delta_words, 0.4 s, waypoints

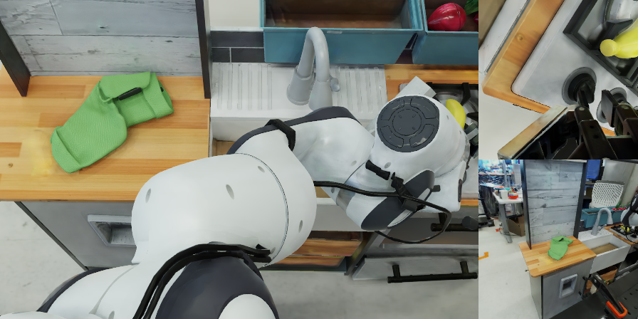R 356 874 381, 48 85 21, 66 -51 56, 18. Camera 922, 0 91 41, 100 0 0

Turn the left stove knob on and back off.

R right 2 up 4 away 3 tipaway 7 cw 13 tipleft 3 open 1
